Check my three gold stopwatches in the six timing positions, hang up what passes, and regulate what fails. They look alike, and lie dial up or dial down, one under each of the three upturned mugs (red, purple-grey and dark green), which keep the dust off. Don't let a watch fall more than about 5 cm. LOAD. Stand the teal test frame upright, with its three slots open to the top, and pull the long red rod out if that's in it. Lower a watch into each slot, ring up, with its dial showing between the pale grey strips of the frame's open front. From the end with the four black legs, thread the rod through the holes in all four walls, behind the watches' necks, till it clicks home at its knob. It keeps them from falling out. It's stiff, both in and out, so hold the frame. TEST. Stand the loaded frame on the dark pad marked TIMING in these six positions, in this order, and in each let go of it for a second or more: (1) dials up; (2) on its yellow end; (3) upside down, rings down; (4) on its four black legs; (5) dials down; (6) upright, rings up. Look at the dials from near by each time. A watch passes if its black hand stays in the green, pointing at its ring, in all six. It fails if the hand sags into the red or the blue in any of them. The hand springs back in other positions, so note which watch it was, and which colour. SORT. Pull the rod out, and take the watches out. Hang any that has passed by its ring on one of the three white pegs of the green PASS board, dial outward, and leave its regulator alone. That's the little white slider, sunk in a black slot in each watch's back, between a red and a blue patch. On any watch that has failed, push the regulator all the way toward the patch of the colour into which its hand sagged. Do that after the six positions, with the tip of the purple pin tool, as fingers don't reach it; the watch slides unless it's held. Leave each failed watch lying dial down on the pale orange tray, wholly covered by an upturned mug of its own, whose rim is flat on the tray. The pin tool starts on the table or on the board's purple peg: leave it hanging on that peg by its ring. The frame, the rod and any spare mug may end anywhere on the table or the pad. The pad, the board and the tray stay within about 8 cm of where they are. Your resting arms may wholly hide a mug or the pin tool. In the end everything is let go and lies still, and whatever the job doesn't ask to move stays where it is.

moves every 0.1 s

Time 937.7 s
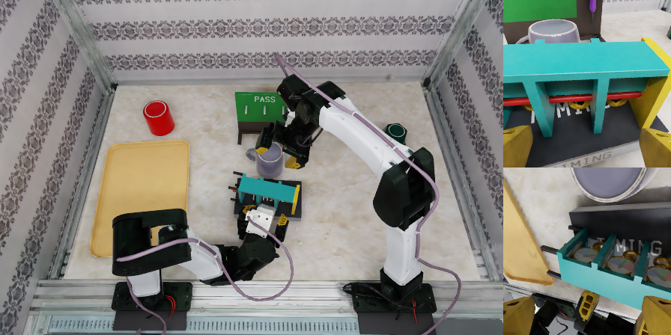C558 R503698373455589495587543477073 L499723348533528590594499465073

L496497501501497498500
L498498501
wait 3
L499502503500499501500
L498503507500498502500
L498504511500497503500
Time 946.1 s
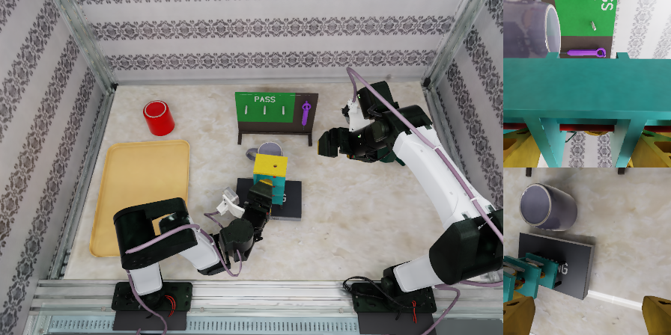C558 R542690372463587531593537508073 L500707358541503591503400502058

L498502500
L498502500
L498502500
L498502500
L498502500
L498502500
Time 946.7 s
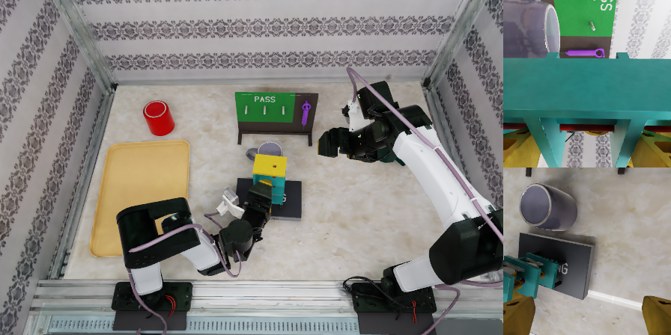C558 R542690372463587531593537508073 L500707358541502591501400502058

hold
hold
hold
hold
hold
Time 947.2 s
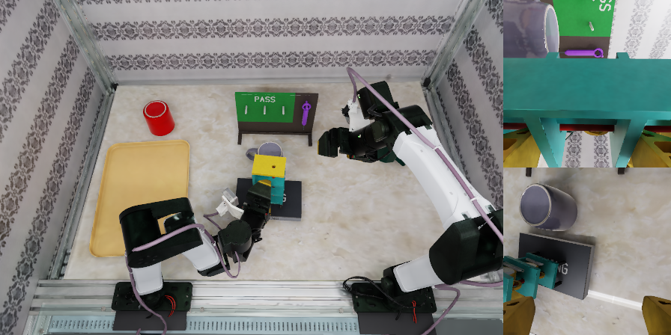C558 R542690372463587531593537508073 L500707358541501591500400501058

hold
hold
hold
L500501500500500501516
L500501500500500501516
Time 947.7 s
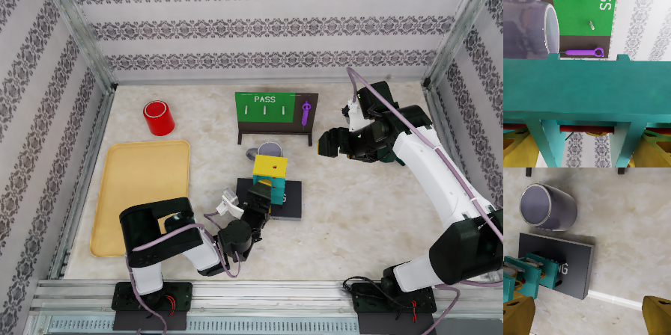C558 R542690372463587531593537508073 L500708358541502591501400501066

L500501500500499501513
L501496499
L502494499
L502494499
L502494499
L502494499
L502494500
L501494500
L501495500
L501495500
L501495500
L501495500
L501495500
L501496500
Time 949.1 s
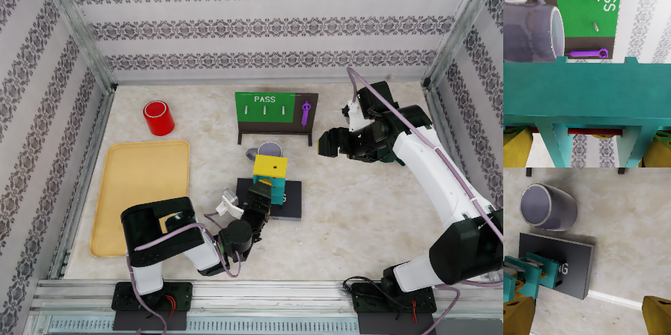C558 R542690372463587531593537508073 L500709358541503591503400502073

L500496501
L499497501
L499497501
L499498500
L499498500
hold
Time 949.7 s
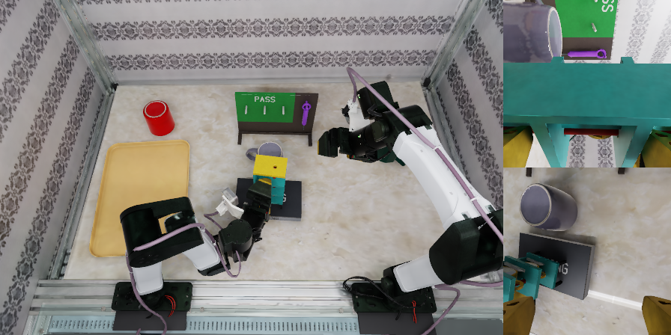C558 R542690372463587531593537508073 L500708358541502591502400501073

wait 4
R501486495504495497500 L498500497500501499500
R501472489508491494500 L497500493500502500500
R502466488510489493500 L496500492
R502456487515486491500 L494503489499503501500
R504454486516485489500 L492505488498503502500
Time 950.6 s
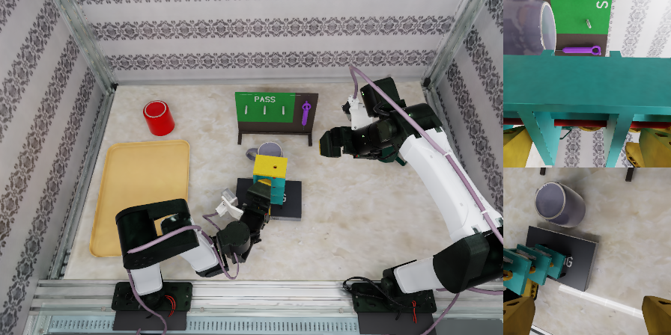C558 R541681368462586534592533519073 L500706356543500590500400500073

R505463487514487489500 L492507489498503502500
R504465487515486488500 L490508484498505502500
R504466486517484486500 L488509478498506503500
R502466486519483485500 L484501474498509502500
R502465487522482485500 L482492474499511502500
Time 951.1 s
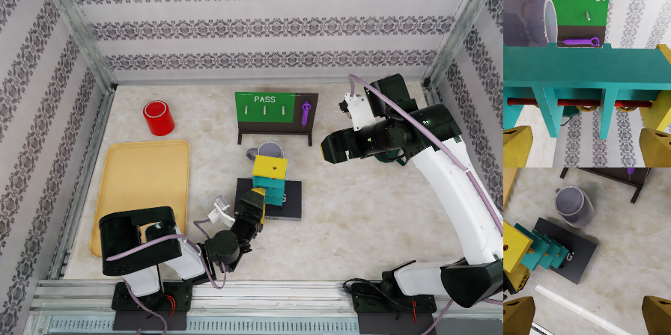C558 R540668361463583542589519541073 L495704349548500588499400500073

R502470488522482484500 L482486482500511504500
R502472490523483484500 L485489486500511508500
R501475492523484484500 L489496489500512513500
R500475494524484484500 L491505490499513517500
R499477496525485485500 L491512494499515520500
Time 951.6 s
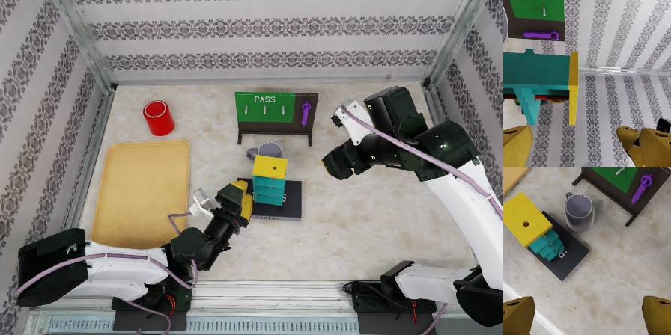C558 R538660353464577552578494563073 L487685345555489583489401494073

R498479498526485485500 L493517496499517522500
R497482500527486485500 L497522498499518523500
R495484503528487486500 L503525497499520522500
R492485505529488487500 L508525497499522520500
R491484506529489488500 L509520497499522517500
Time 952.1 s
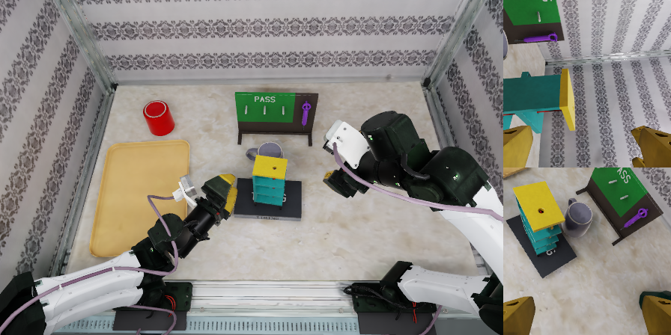C558 R535659346463570561558466574073 L480684348565494576503401490073

R490484507530489488500 L509514496500523514500
R489484508531490489500 L509508495501523511500
R488488508531491490500 L508503495502523508500
R486489507532492491500 L508500495502523507500
R485491508532493492500 L508501497502524507500
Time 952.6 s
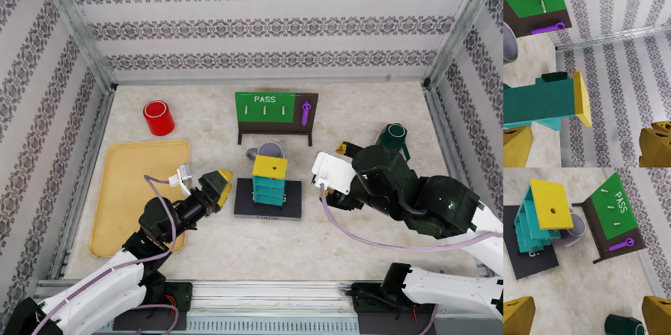C558 R531662342459558571535439571073 L477686352576499565512402485073

R484491508533493492500 L508501499503525507500
R483493508533495493500 L507504500503526507500
R481494507533495494500 L506500499505526505500
R480498507532496495500 L505493499508527504500
R480501507532498497500 L504490500509528504500
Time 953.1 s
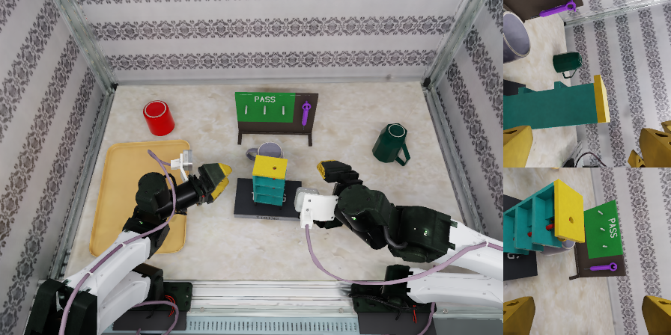C558 R524672340454542578513416552073 L476690357587508549519403484073

R480503507530499499500 L502491503510530504500
R480503507528500500500 L500494505511532505500
R482500507526501502500 L499500504510530505500
R482498507524501504500 L498504502508529505500
R482501507521502505500 L499509498504525504500
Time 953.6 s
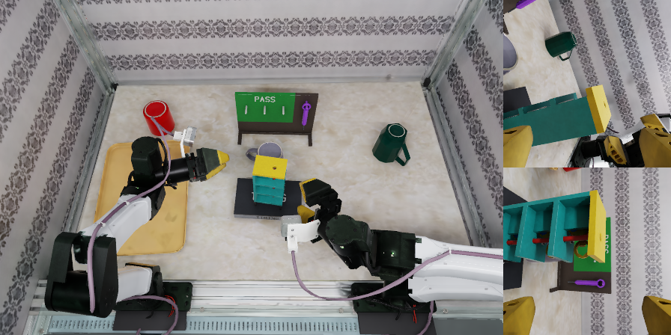C558 R517686340451526583500404530073 L474687365596511525520409464073

R483502507519502505500 L498513497500522503500
R485504506516503506500 L498516495497519502500
R486503506514503507500 L497516495495516501500
R488500506513503508500 L497516495494514500500
R489500506512503509500 L496515495494513500500
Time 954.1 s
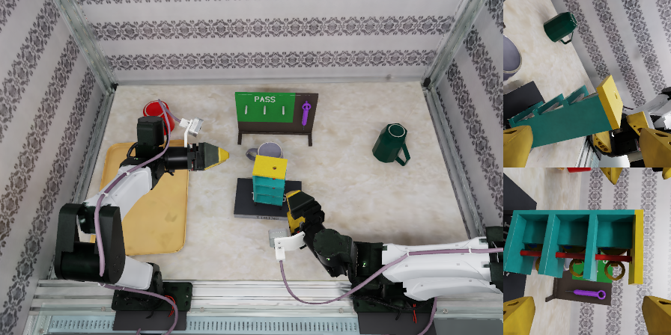C558 R511699341450519585492402517073 L474689369598517510520413454073

R490501505511503509500 L496514495493512499500
R491501505511503509500 L496513495492511498500
R491499505511503510500 L497513493491510497500
R492498505510504510500 L497512493491510497500
R491494511510506511500 L497512495491510496500
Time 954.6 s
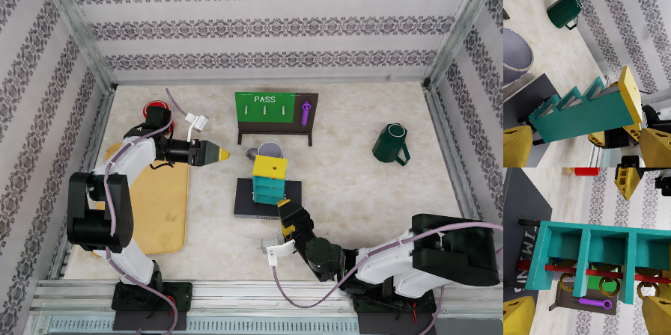C558 R507710342449514585489401510073 L474694373597523499519417448073

R490490517509508511500 L497512498491510496500
R492484518508508511500 L500521503491510497500
R493476517507508512500 L501526506491510497500
R496474513506507512500 L501522503490508498500
R498481509504506509500 L502521501490507498500
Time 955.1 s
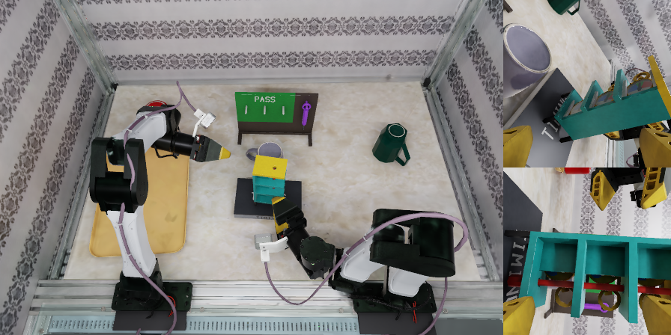C558 R504710345451508587493400505073 L474703379596526486513419443073

R500487508503506506500 L503518499489505499500
R501489507503506505500 L503518501489504499500
R501489507503505505500 L504518500487503499500
R501489507503505505500 L504516498487502499500
R501490506502504504500 L504513497486502499500
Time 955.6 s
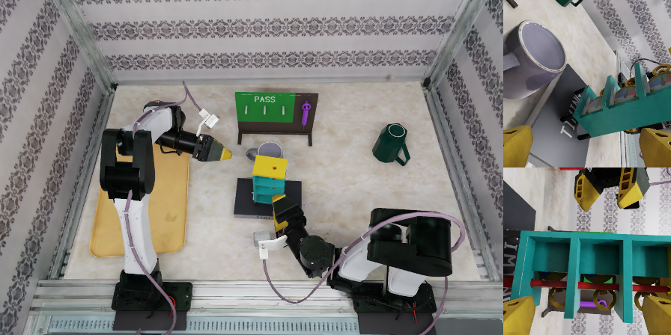C558 R504709346453506588496400504073 L475708382594528482511422439073

R501492504502503504500 L503512497486501498500
R501496502501502502500 L503512498486501498500
L503512496485501499500
L503512496485501499500
L503509495485500499500
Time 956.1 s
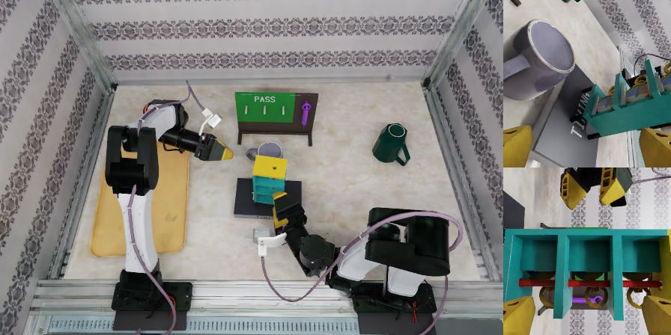C558 R504707347455503589499400503073 L475711384593529479510423437073

L502507493484499498500
L502506492484499498500
L502505492484499498500
L502505493484498498500
L502505492484498498500
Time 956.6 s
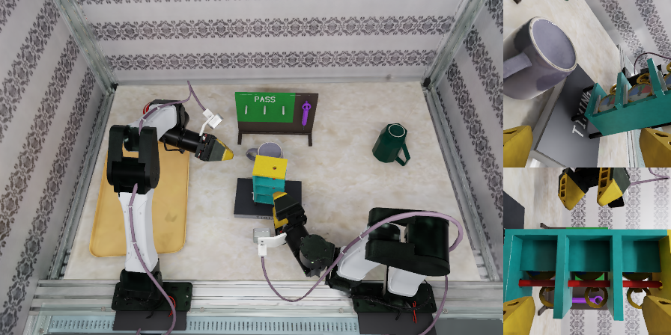C558 R504707347455503589499400503073 L475712384593529478510422438073

L502504493485498498500
L501500493487498498500
L501496495490498498500
L501494497493498498500
L501495498496499498500
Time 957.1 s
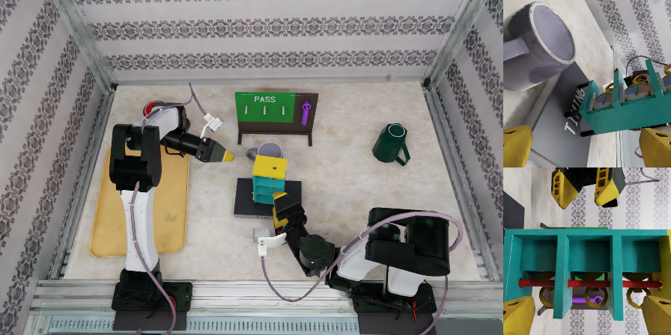C558 R504707347455503589499400503073 L476713383594526476509416447073

L500497499
hold
hold
hold
hold
hold
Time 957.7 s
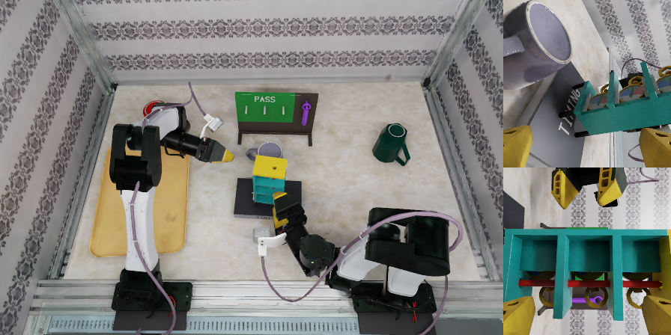C558 R504707347455503589499400503073 L476713382594524476509414450073

hold
hold
hold
hold
hold
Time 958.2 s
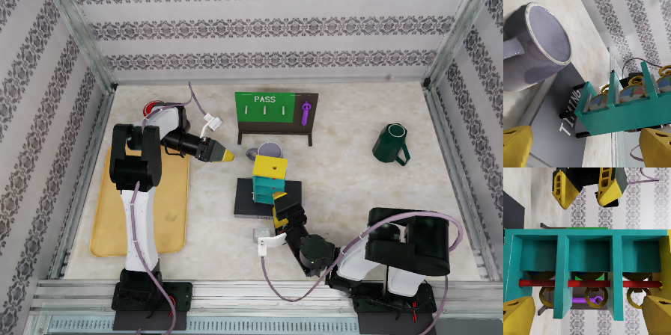C558 R504707347455503589499400503073 L476712382594524476509415449073

R498500506500502500500
R497500512500503500500
R495501516501505500500
R496504515500504499500
R496504511500503498500
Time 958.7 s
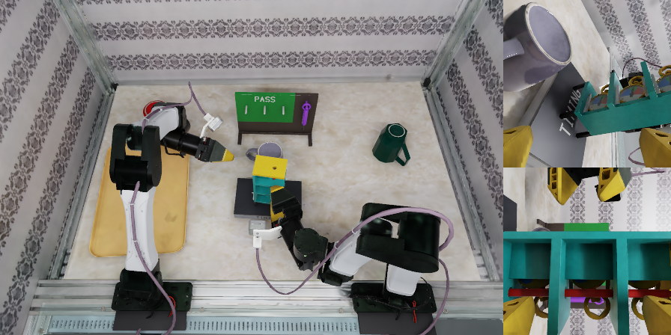C558 R503707352460503592499400503073 L476712382594524476509415449073

R497501509
R496502508501502499500
R496504508
R497504506501501498500
R498500506501501500500
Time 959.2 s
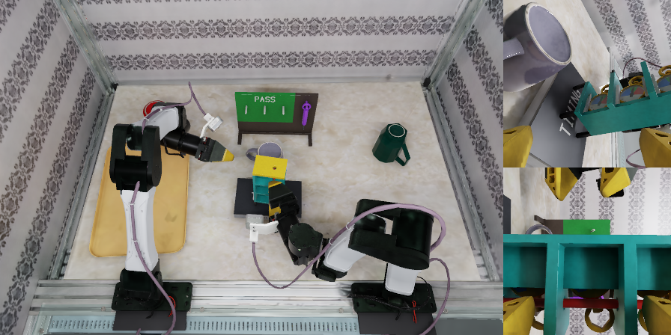C558 R502707355463503593499400502073 L476712382594524476509415449073

R497499506501501500500
R497499504
R498500502
hold
hold
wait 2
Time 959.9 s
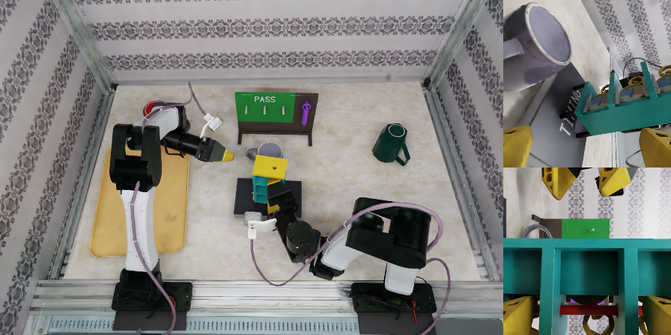C558 R501707357464502593499400502073 L476712382594524476509415449073

R499501500500500500469
R499499500500500500469
R500499500500500501484
R500499499500500500485
R500499499500500500485
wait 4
R501483500502500501490
R501466500504501503490
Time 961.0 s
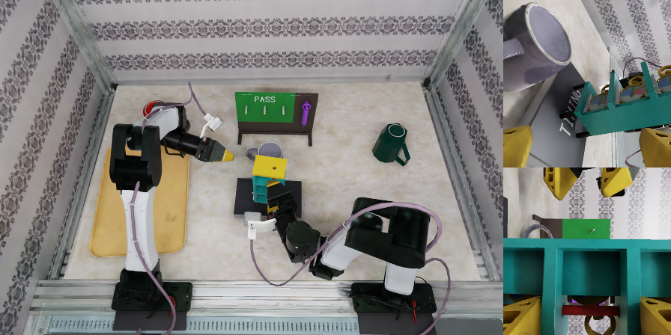C558 R501707357464503593497400502058 L476712382594524476509415449073

R501459501501503507490
R500454501498506513490
R500458503494509517490
R502466502490511519490
R504477501487511519490
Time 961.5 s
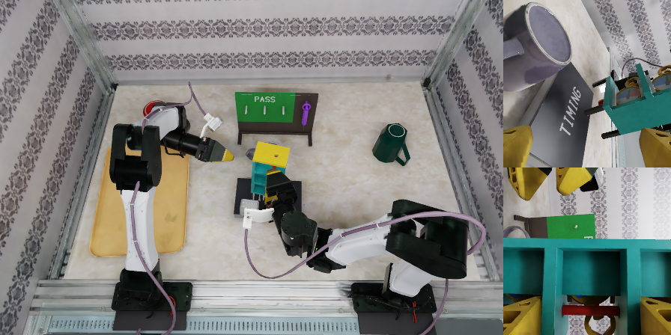C558 R500695358470505595506400507058 L476712382594524476509415448073

R505483501486512519490
R506489501486513520490
R506491500486514521490
R507494500486515522490
R508493500486515523490
